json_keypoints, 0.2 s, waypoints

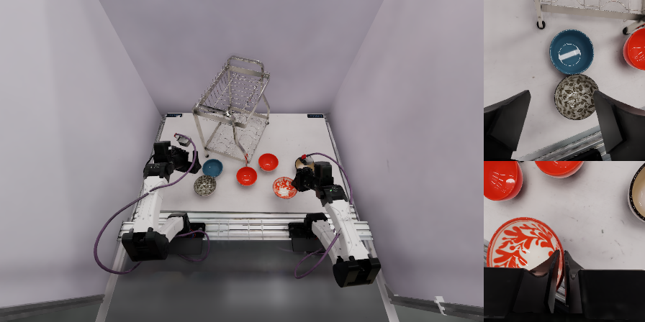R 193 -226 145, 61 42 -67, 36 -90 -24, 6. L 267 263 203, 67 -33 -67, -33 -93 14, 85. Camera -191 9 982, 52 1 -86, 0 -100 -2
{"right": {"points": [119.6, -276.6, 225.1, 188.7, -214.5, 148.0, 198.0, -238.0, 141.8]}, "left": {"points": [187.0, 303.0, 283.0, 249.5, 213.7, 210.3, 284.2, 312.2, 195.6]}}

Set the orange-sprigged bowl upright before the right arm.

{"right": {"points": [131.1, -314.6, 235.4, 196.0, -243.2, 163.3, 205.7, -260.0, 158.2]}, "left": {"points": [187.0, 303.0, 283.1, 249.6, 213.7, 210.3, 284.2, 312.2, 195.6]}}
